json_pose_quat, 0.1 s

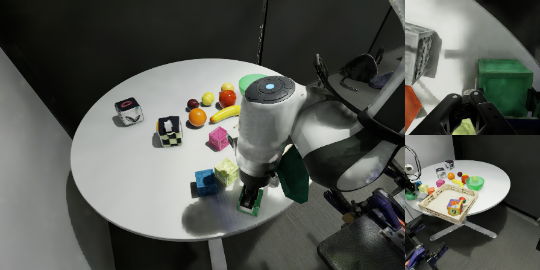R 362 341 35, 0 0 -100, -65 76 0, 48. Camera 163 535 554, 65 -26 -71, -44 -90 -8
{"arm": {"position": [0.362, 0.341, 0.035], "rotation": [0.002, 0.348, -0.938, 0.002], "gripper": 0.048}}

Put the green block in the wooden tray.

{"arm": {"position": [0.362, 0.339, 0.057], "gripper": 0.008}}
